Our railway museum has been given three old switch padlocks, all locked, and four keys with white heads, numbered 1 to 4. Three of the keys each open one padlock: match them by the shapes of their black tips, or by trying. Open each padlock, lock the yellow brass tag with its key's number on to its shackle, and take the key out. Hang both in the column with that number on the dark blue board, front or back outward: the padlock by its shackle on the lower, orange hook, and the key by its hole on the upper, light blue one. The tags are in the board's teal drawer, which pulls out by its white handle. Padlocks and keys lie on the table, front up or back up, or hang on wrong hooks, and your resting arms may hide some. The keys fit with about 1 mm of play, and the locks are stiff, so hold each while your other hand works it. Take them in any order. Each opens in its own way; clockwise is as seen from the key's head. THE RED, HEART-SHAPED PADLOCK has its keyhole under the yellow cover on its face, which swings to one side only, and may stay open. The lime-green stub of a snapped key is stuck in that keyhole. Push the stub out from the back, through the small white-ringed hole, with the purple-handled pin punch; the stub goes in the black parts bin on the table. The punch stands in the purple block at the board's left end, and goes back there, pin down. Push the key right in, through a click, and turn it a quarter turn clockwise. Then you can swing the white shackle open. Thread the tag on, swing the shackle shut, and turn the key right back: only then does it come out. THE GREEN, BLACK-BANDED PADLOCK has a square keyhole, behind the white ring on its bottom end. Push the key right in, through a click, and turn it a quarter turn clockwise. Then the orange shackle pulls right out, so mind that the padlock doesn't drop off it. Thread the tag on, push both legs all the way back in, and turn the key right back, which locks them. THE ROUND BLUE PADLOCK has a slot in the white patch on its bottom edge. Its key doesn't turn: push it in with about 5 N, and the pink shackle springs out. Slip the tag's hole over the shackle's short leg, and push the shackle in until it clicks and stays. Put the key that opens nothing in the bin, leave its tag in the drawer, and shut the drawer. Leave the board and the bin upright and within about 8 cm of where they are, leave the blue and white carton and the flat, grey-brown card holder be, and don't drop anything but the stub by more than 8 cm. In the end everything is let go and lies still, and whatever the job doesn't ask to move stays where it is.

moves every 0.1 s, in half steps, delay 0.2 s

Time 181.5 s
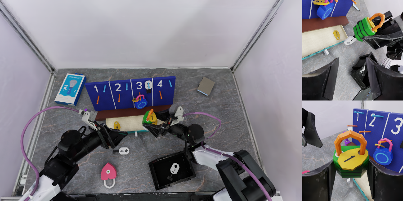C562 R496670320414485549539543581058 L472667304566532568571442459055

R508532525354514577490 L485500507525506580500
R507540531352518577490 L490508509521506583500
R500540527365520566490 L508508508518510578500
R492540520381518554490 L526502504514512571500
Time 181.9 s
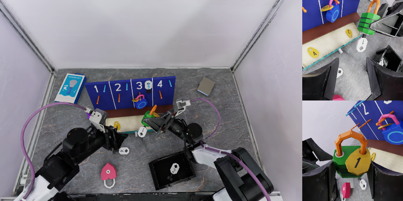C562 R497671323422493563519592534058 L472665303556545569582475449055

R481504506425508540490 L548488503511516549500
R472462494464500529490 L563476504509516529500
R476444493491498523490 L542480505507510515500
R483444496502496516490 L522484505506504509500
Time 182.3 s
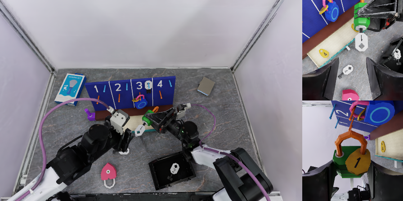C562 R496676324427507568505600495058 L480665303552555566580495441055

R490464500501498512490 L503488505505498505500
R492482500500498508490 L502486508
R492484500499498506490 L504484507
R491484498501496506490 L505484505
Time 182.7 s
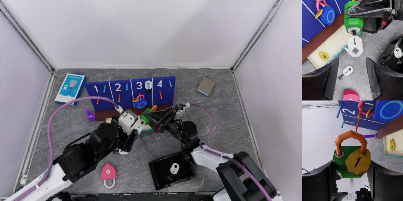C562 R495671324427503568500600496058 L481665303551556565579498439055

R491484498501496506490 L507486504
R491488498 L505492503
R493492497
R497496497
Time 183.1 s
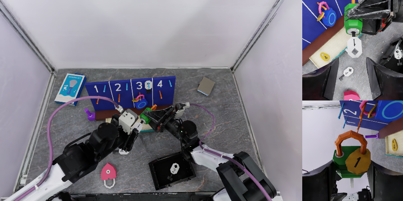C562 R495670324427502568499600495058 L482663304551555566580499440055

hold
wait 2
L508506508
L514514515500502500500
L519518520
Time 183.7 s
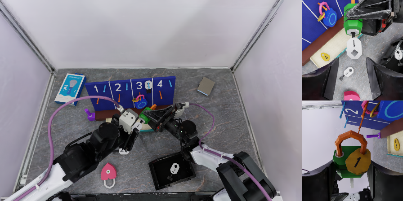C562 R494669324427501568498600496058 L482663304550555567580500440055

L519510520
L519500520503504493500
R500504500 L517494521504504491500
R500504500 L518494523504502491500
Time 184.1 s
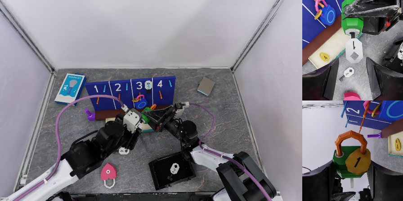C562 R494669324426500567497600496058 L484668305549558565580501439055

R500504500 L519496522504504491500
R500504500 L518498523504502491500
R500504500 L515494519504502491500
R500504500 L512490516504502491500
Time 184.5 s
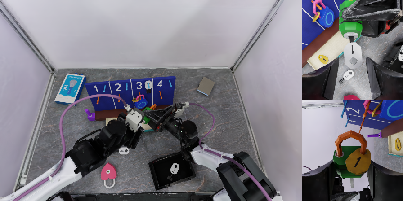C562 R494669324426500567497600496058 L486669307550558565579501438055

R500504500 L507488513503502493500
R500504500 L507490511503502493500
R500504500 L505490511503502493500
R500504500 L504492509503502493500
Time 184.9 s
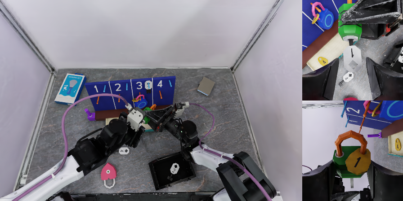C562 R494669324426500567497600496058 L487669308550557565579501438055

R500504500 L504492507501502494500
R500504500 L505496503
hold
hold
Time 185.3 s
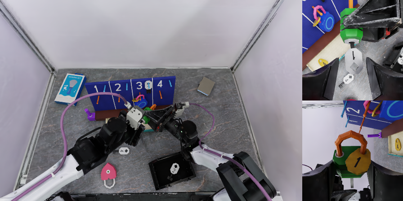C562 R494669324426500567497600496058 L487668309552555565578499438055

hold
hold
hold
hold
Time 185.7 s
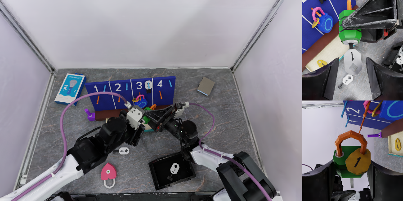C562 R494669324426500567497600496058 L487668309553555565578499437055

L498502500500498500460
L498502500500498500460
L498500500500498500460
L498500500500498500466
L498500500500498500466
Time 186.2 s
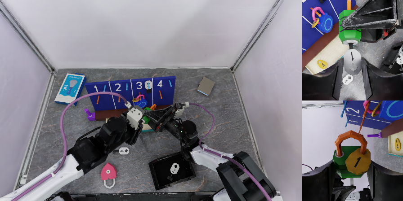C562 R494669324426501567497600496058 L487668309553555565578499437035

L498500500500498500466
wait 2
L498500500491500488490
L498500500480498476490
L498500500471498464490
L498498499467498456490
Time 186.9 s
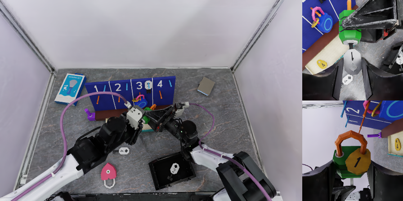C562 R494669324426501567497600496058 L487668309556555562577492437035

L500500498466498452490
L499498496464498453490
R500496498 L499496494464496453490
R500494498 L499492494464496453490
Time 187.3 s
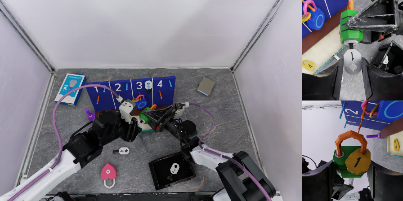C562 R494670324427502568498600495058 L487668310567552553574465442035

R500494498 L499492494464498451490
R500494498 L499492494464498451490
R500494498 L499494494464498451490
R501494498 L501494496464498451490
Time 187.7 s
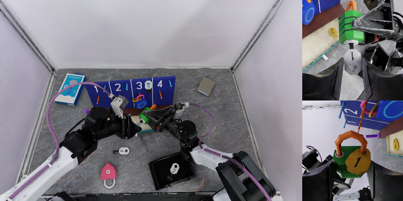C562 R494670324426502568498600495058 L487668310575545547566443450034

R502494500 L501494498464498451490
R502494501 L502494500464498451490
R502494501 L502496500464500451490
R502494500 L501494498464500451490
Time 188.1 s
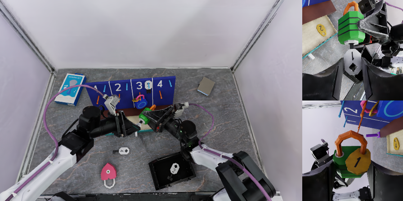C562 R494670324426502567498600495058 L486668309584535542551423463034

R500494500 L502494500464500451490
R500494500 L501494498464500451490
R500496500 L501494498464498451490
R500496500 L501496498464498451490
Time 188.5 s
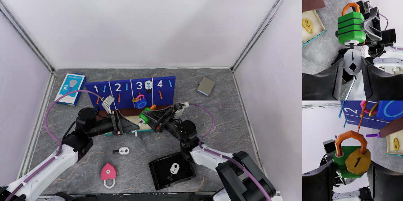C562 R494670324426502567498600495058 L486668310590520538529407480034

R500494498 L499494496462500451490
R500496498 L499494496462500451490
R500496498 L499494496462500451490
R497496497 L499494494463500453490
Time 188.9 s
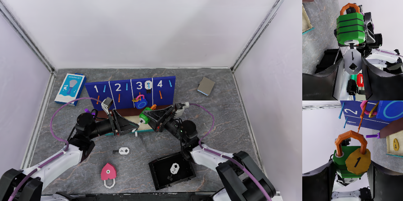C562 R495670324427502568498600495058 L487668310593507537510401494034

R497496497 L499492494472500466490
R497496497 L497492495481500478490
R497496497 L497492495487500489490
L497496497492498494490
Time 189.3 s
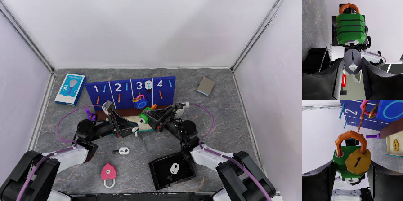C562 R495669325427500568497600496058 L487668310593495537491401507034

R500506498 L497502497493498497490
R500510498 L497506497
R500510500 L498506499
R500510500 L500506500
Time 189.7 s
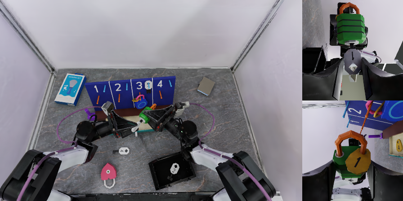C562 R494668324426499567496600498058 L486667310592493538489401509034

R502510501 L500506500
R502508501 L500504502
R502506501 L499502502
R502504501
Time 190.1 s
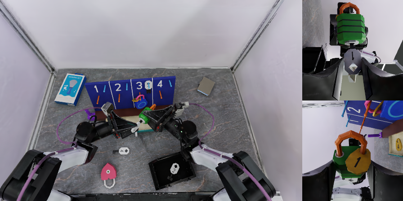C562 R494668324426500567497600497058 L486667310592494538489401510034

R502504501
R502504501
hold
hold
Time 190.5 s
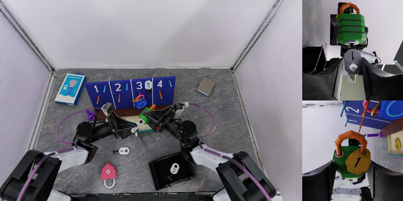C562 R494669324426501567498600496058 L486668310592494538489401511034

hold
L500498500510500508490
L501500498520500516490
L500500492520500516490
R501496504 L499498488517500512490
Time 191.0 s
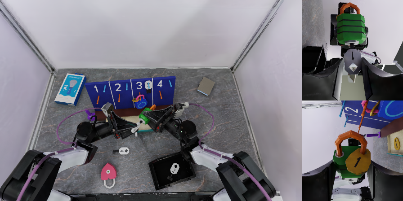C562 R494670324426502567498600495058 L486668309592496538491401511034

R500496502 L499496486514500507490
R500496502 L498496482511498504490
R501496504 L494496481509500502490
R503496503 L490496482509502502490
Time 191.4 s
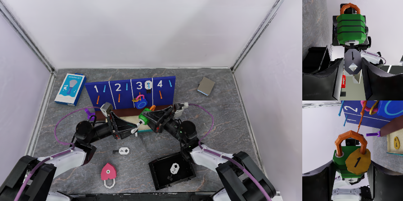C562 R493670323425502566498600495058 L486668309592499540496400507034

R504496507 L493496485509504502490
R506496509 L497496486509506502490
R506496507 L499496486509506502490
R506496507 L499496486509506502490
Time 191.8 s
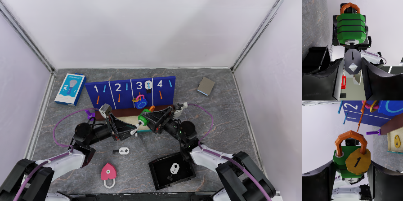C562 R493670322424502565498600495058 L485668308591499541496400507034

R506496507 L499496486509506502490
R504496507 L499496486509506502490
R503498505 L499496488508506500490
L500498490506506501490
R493500496 L500498492504506499490
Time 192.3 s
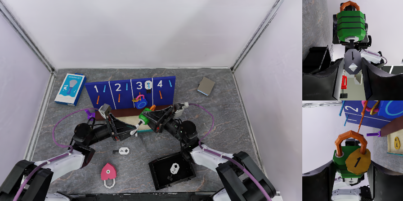C562 R494669324426501568498600496058 L485668307591499541497400504034

R492500494 L503498493
R492500494 L503498493
R495500495 L503498495
R495500495
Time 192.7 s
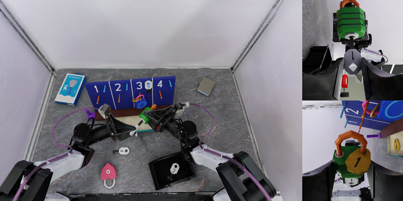C562 R495669324426501568498600496058 L485668307592498539497400503034

R495500497
R495502497
hold
hold
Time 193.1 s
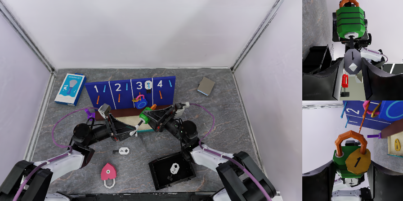C562 R495669324426500568497600496058 L484668307592498539496400503034

L492500492
L482500486
L470498466
L460494452
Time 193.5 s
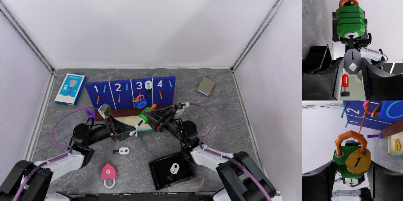C562 R495669324426500568497600497058 L484669305593498538497400503034

L467484464
L481482482
R507542511495510479490 L489506507484494504490
R515582521490518457490 L488528517469488507490
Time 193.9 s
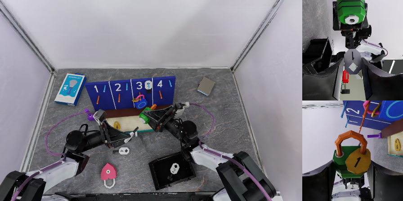C562 R494669324426501568498600496058 L479667299593496537496400501034

R521588528503530425490 L461522517463476507490
R525572535519538403490 L436508515462468505490
R501514533541538394490 L398470528477452499490
R483464533557536392490 L375444543489444496490
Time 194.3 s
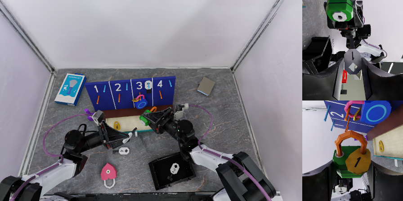C562 R494680326436522574528596496058 L473667299590502544497401510034

R466452532564536387490 L360434567497438497490
R463462533564538378490 L357438582498436499490
R452482534561540375490 L359446598496440499490
R440504534558542370490 L361442608498442499490
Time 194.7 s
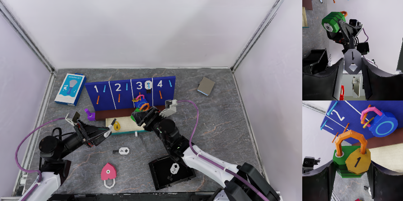C562 R483669327450520585563575520058 L454657306575497566494400502034

R428530533554544369490 L369450610498448500490
R421536531552542369490 L376460613496452499490
R406552528546536389490 L393472607494462499490
R393560527541530410490 L404476600494468501490
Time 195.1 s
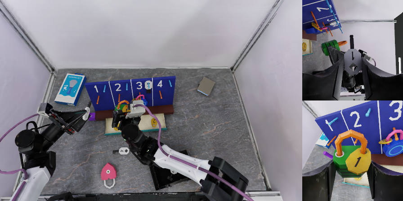C562 R463670329470514594594522527058 L435648321557495582495400498034

R407564524528522442490 L428482580494476501490
R423566520517514465490 L447488564496480501490
R469542528508512482490 L466496541496486499490
R494514536507512494490 L476498528496488499490
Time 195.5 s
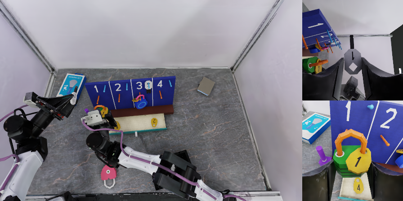C562 R442684331478508597596483523058 L424645333549496587496400498034

R512498534506512499490 L480496519496488499490
R517492529504510501490 L481492517498488500490
R520500524502510500490 L481490517498488500490
R519506518501510498490 L481490517498488500490
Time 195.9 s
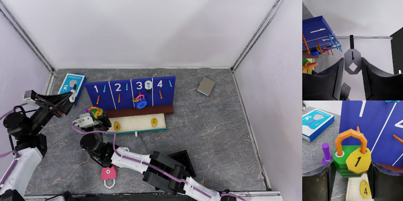C562 R439684333479506598596481522058 L423646335548497587495400499034

R518508516500508498490 L483492514498490500490
R518506514500508498490 L488500509498492500490
R516508515500508498490 L493504504
R511508512500506498490
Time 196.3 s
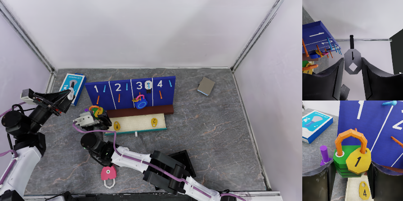C562 R439684333480506598596481520058 L421644336545497589496400499034

R505506505
hold
R497498497 L503498497
R497498497 L503498497
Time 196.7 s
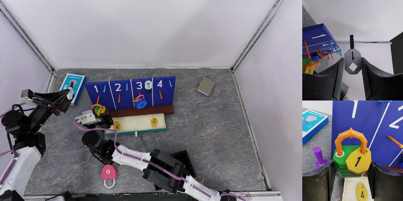C562 R441686335483506598596480517058 L420645337543498590495400500034

R497498497 L503498497
R497498497 L503498497
R497498497
R497498497
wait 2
R496498507502498500490
R493496514
R491500523
R490510529
R496522536
R499530541499496496490
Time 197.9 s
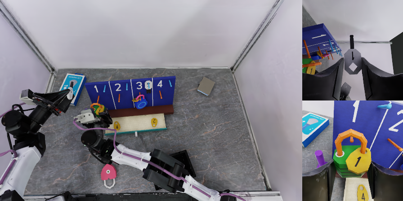C562 R440683337484504599597481517058 L420645337543498590495400500034

R499530541499496494490
R497526540
R494522536500496498490
R495520530
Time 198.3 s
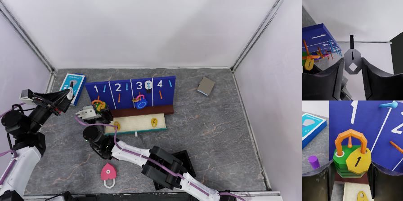C562 R441686343485504599597481515058 L421645337543498590496400500034

R495520524
R497524515
R496526509
R497526505
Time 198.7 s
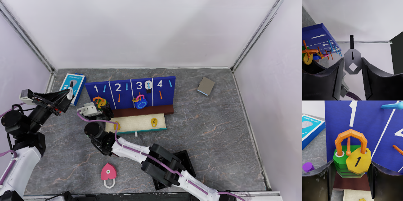C562 R441687346485503599597481515058 L421644337543498590496400500034

R497530503
R497532503
R499530502
R499526502
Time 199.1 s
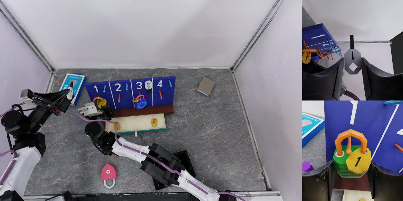C562 R440689346485504599597481516058 L421645337543498590496400500034

R499520502
R499518502
R499518502
R499518502
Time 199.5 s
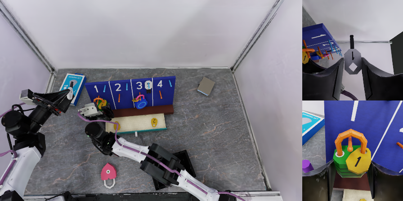C562 R440690346484504599597481516058 L421645337543498590496400500034

R502520501
R504518501
R504512501
hold
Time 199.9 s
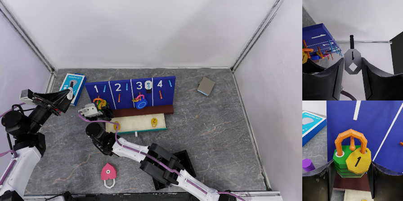C562 R440692346483504598596480518058 L421645337543498590496400500034

hold
hold
hold
R500500498500502500523
R500500498500502500523
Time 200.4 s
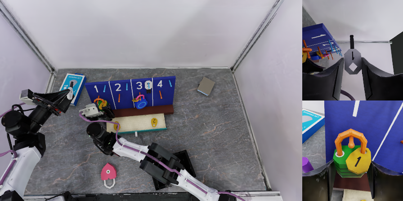C562 R440692347483504598596480518058 L421645337543498590496400500034

R500500498500502500522
hold
hold
hold
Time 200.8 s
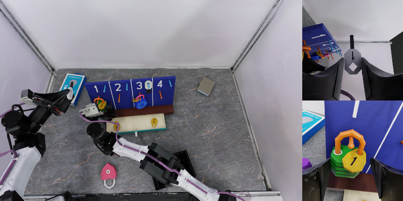C562 R440692347483504598597481518080 L421645337543498590496400500034

R502496475
R507490449
R512486429
R513466413
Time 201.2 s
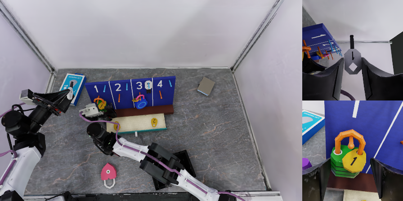C562 R441694346483504598596480517080 L421645337543498590496400500034

R499442433503492495506 L505528495493504512490
R491434459503482487506 L510558490485508524490
R507456468498470455505 L511554477494514555490
R526490461492458422500 L514538464506520579490
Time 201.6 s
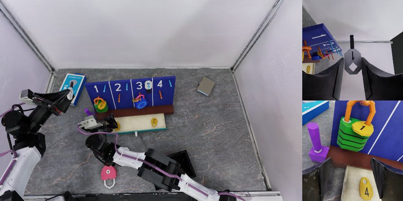C562 R440697333480508598593472522085 L421647336543500590499400501034

R550510439488446394500 L513490460528526602490
R561508424485440382500 L512450462545532617490
R564500411486434378500 L516444470555538625490
R565496407488430378500 L521460475556540627490
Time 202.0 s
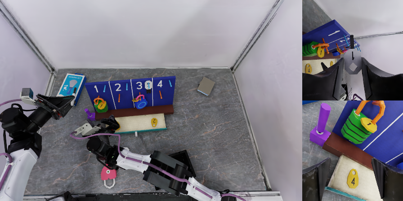C562 R448699325466528590562435544085 L422645332548512587547413486034

R563502399489426379500 L527484482556542627490
R564512393488422378500 L536496488558548626490
R565516391490420377500 L542496494564552627490
R567516392491418379500 L543494500570554625490
